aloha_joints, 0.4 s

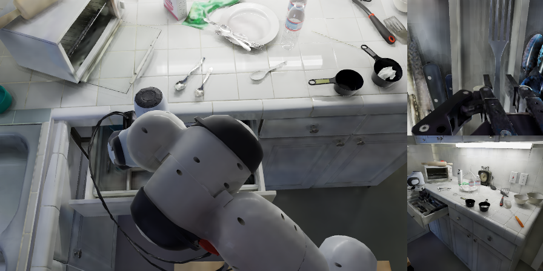R joints 60 44 -22 -114 31 155 104, 484 348 84, 4 0 -100, 100 5 4, 20. Camera -16 209 1165, 46 0 -89, -1 -100 -1
[1.040, 0.771, -0.380, -1.991, 0.548, 2.702, 1.807, 0.24]

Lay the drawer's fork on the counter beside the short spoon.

[1.244, 0.388, -0.608, -2.167, 0.296, 2.518, 1.862, 0.00]
